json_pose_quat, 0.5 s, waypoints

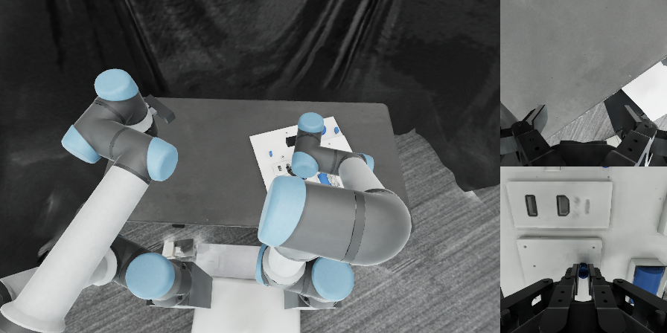R 374 -215 49, -17 -3 -99, 28 -96 -2, 11. L 332 252 310, 1 1 -100, -65 -76 -1, 85. Camera -92 -42 1046, 46 2 -89, 1 -100 -2
{"right": {"position": [0.374, -0.215, 0.049], "rotation": [0.002, 0.987, 0.139, -0.086], "gripper": 0.011}, "left": {"position": [0.332, 0.252, 0.310], "rotation": [0.004, -0.938, 0.346, -0.004], "gripper": 0.085}}

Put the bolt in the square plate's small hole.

{"right": {"position": [0.369, -0.215, 0.049], "rotation": [-0.002, 0.990, 0.140, -0.020], "gripper": 0.000}}
